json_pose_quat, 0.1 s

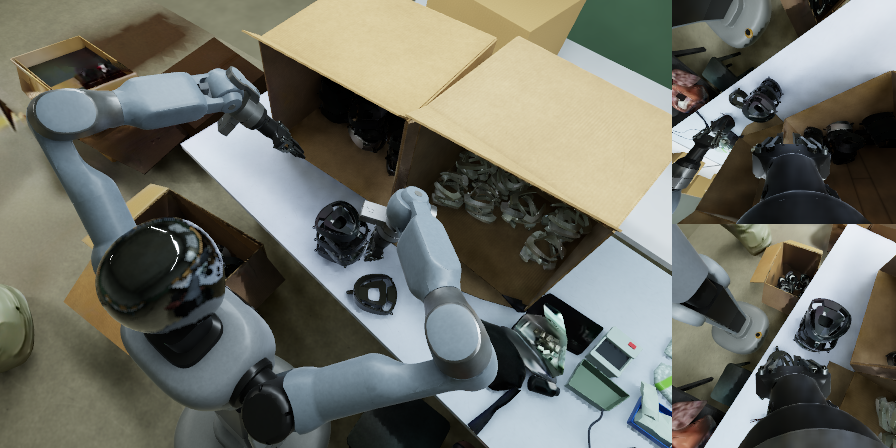R 453 -92 221, -9 25 -96, 91 41 2, 22. L 548 224 347, 39 -45 -80, 62 77 -13, 22. Camera -16 -362 1276, 40 33 -85, 63 -78 0
{"right": {"position": [0.453, -0.092, 0.221], "rotation": [0.107, -0.535, -0.834, -0.082], "gripper": 0.022}, "left": {"position": [0.548, 0.224, 0.347], "rotation": [0.269, 0.296, 0.902, -0.163], "gripper": 0.022}}

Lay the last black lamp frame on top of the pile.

{"right": {"position": [0.439, -0.150, 0.190], "rotation": [0.127, -0.538, -0.828, -0.089], "gripper": 0.023}, "left": {"position": [0.547, 0.224, 0.346], "gripper": 0.023}}
